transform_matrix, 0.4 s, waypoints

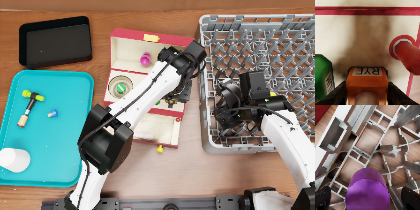R 287 -195 103, 29 17 -94, 49 -87 -1, 67. L 342 -23 110, 7 -1 -100, -17 -98 -1, 37. Camera 32 36 907, 33 -1 -94, -2 -100 1
right matrix: 0.821 0.493 0.287 0.287 0.462 -0.870 0.172 -0.195 0.335 -0.008 -0.942 0.103; gripper: 0.067
left matrix: 0.983 -0.174 0.065 0.342 -0.174 -0.985 -0.005 -0.023 0.065 -0.006 -0.998 0.110; gripper: 0.037

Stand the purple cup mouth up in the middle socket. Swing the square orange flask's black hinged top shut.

right matrix: 0.823 0.490 0.287 0.287 0.459 -0.872 0.172 -0.195 0.335 -0.010 -0.942 0.103; gripper: 0.038
left matrix: 0.983 -0.174 0.066 0.343 -0.173 -0.985 -0.010 -0.023 0.067 -0.002 -0.998 0.112; gripper: 0.049
